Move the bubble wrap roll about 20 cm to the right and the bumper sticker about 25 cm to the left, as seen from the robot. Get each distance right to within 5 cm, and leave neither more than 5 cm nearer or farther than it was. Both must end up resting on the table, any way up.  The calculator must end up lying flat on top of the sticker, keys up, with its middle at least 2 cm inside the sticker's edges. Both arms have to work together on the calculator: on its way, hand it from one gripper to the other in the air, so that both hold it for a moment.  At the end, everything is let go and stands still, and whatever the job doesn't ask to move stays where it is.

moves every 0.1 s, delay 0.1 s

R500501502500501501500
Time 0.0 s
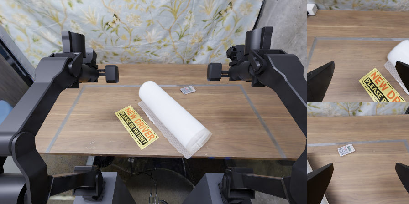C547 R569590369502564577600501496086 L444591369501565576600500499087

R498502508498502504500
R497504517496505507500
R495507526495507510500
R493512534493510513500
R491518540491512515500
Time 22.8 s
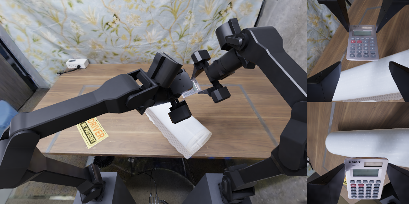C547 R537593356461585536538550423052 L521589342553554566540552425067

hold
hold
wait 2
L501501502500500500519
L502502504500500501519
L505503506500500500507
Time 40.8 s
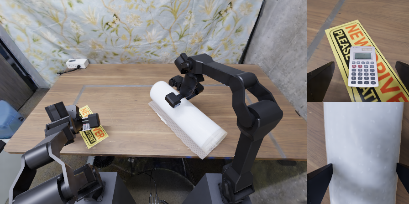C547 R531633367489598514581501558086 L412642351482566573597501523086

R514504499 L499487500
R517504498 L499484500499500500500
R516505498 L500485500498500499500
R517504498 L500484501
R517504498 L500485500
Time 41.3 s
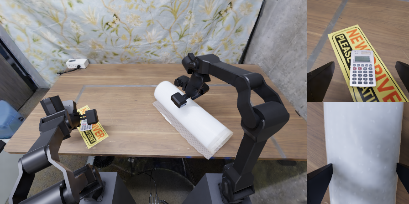C547 R537633367489598514581501558086 L411636351483569571597501523086

R516504498 L500485500499500500500
R516504499 L500485500
R512504499 L499490500
R512504499499500498500 L500490500499500500500
R514504498 L500488500
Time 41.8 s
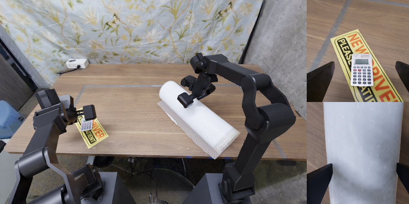C547 R544633367489598514581501558086 L411629351483570570597500523086

R516503498 L499484500498500500500
R517504498 L500485500
R517504498 L500485500
R517504498 L500486500498500500500
R517503498 L500484500
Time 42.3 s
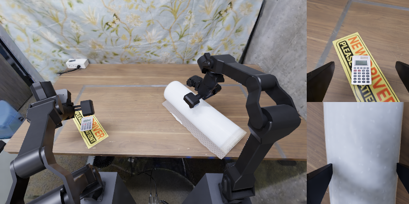C547 R551633367490598515581500558086 L412623351484572568597501523086

R516504498 L500485500
R511504498 L500491500
R510504498 L500494500499500500500
R512504498 L499494500
R515503498 L499496501
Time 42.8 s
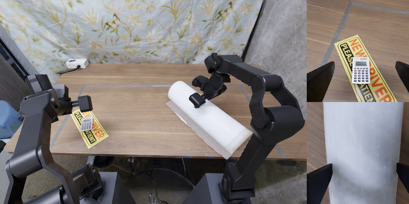C547 R558633367490598515581500558086 L412617350484573566597501523086

R516503498 L499498501
R516504498
R512504498
R508503498
R507503498
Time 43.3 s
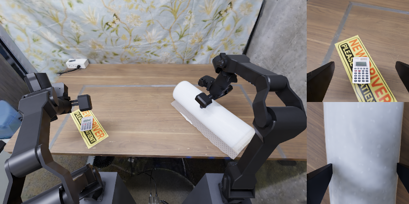C547 R564633367490598515581500558086 L412617351484573566597501523086

R505501498
R503499498
R501494499
R501489499
R500485500
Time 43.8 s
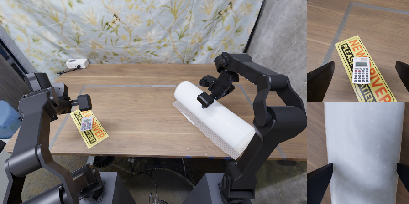C547 R565632366491599513581500558086 L411617351484573566597501523086

R500485500
R500485500
R501486499
R501487499
R500488500
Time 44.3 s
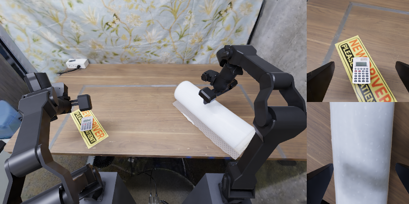C547 R565624366491599513581500558086 L411617351484573566597501523086

R500489500
R500490500
R501491500
R500492500
R500494499
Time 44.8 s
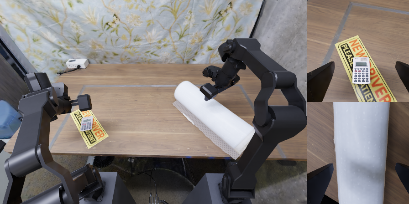C547 R565619366491599513581500558086 L411617351484573566597501523086

R500494500
R500495500
R500495500
R501495500
R500495500
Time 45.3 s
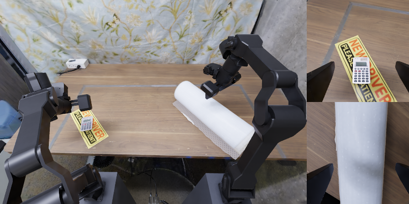C547 R565616366491599513581500558086 L411617351484573566597501523086

R500495500
R500496500
R501496500
R500496500
R500496500
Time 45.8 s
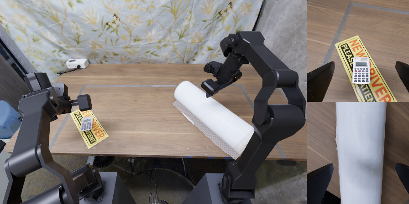C547 R565614366491599513581500558086 L411617351484573566597501523086

R501497500
R501498500
R500497500
R500496500
hold
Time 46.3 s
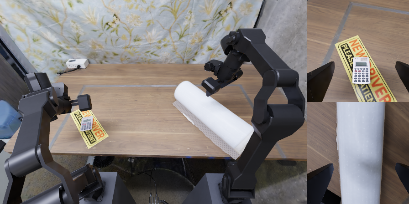C547 R565612366491599513581500558086 L411617351484573566597501523086

hold
hold
hold
hold
hold
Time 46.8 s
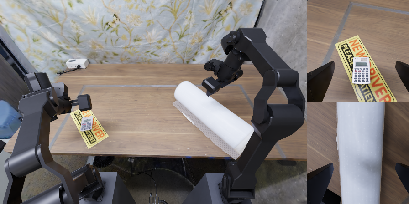C547 R565612365491599513581500558086 L411617351484573566597501523086

hold
hold
hold
hold
hold
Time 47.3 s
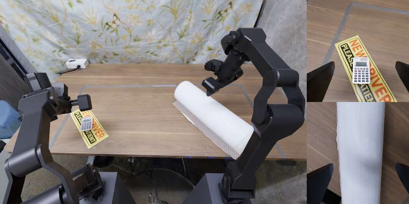C547 R565612365491599513581500558086 L411617351484573566597501523086

hold
hold
hold
hold
hold
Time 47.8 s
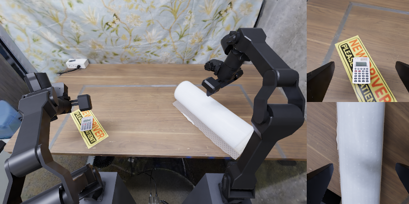C547 R565612365491599513581500558086 L411617351484573566597501523086

done
